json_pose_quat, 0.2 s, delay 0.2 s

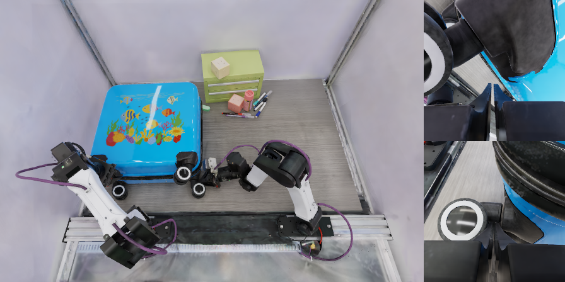R 174 99 27, -14 97 -18, 99 14 0, 0. L 152 375 186, 41 4 -91, 83 -43 36, 0. Camera -154 9 951, 50 3 -87, 0 -100 -4
{"right": {"position": [0.174, 0.099, 0.027], "rotation": [0.483, -0.506, -0.579, -0.419], "gripper": 0.000}, "left": {"position": [0.152, 0.375, 0.186], "rotation": [0.097, 0.824, 0.526, 0.188], "gripper": 0.000}}

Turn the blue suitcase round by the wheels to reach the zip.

{"right": {"position": [0.118, 0.130, 0.031], "rotation": [0.518, -0.485, -0.583, -0.396]}, "left": {"position": [0.182, 0.395, 0.198], "rotation": [0.132, 0.833, 0.483, 0.236]}}
